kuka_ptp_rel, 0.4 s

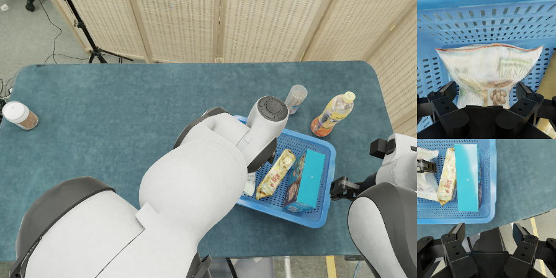R joints -5 -35 -6 -155 -4 120 -37, 340 -316 274, 0 0 -100, -26 -96 -1, 68. L joints -39 36 3 -108 -3 144 -61, 509 -122 34, 0 0 -100, -30 -95 0, 85. Camera 225 7 860, 38 1 -93, 7 -100 2

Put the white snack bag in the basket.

R: GRIP(68.2)
L: PTP_REL {A1 -0.26, A2 -7.54, A3 0.40, A4 -0.69, A5 0.59, A6 -6.85, A7 -0.41}
